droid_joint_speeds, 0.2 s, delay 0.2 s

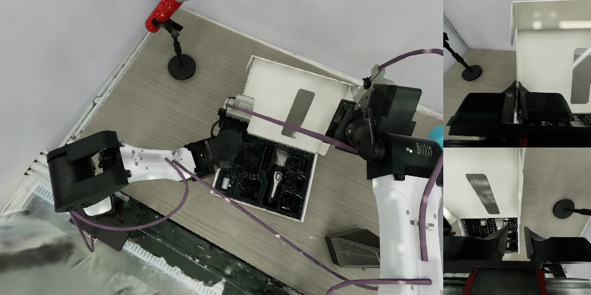R joints 18 109 108 -55 5 8, 437 -167 211, 55 10 -83, 17 -99 0, 41. L joints -43 108 52 48 -53 -3, 429 92 148, 98 17 -9, 17 -98 -5, 2. Camera 144 -3 770, 23 13 -97, 47 -88 -1

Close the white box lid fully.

[0.00, 0.00, 0.00, 0.00, 0.00, 0.00, 0.52, -0.06, 0.14, -0.12, 0.62, -0.06, 0.28, 1.00]
